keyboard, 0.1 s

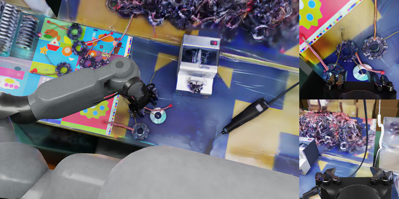R 505 864 75, -9 57 82, 99 0 11, 89. L -4 1078 157, 21 96 -20, 75 -3 66, 51. Camera 1133, 0 98 18, 100 0 0

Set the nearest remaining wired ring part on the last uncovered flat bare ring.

L> a2 w1 i1 e4 z4
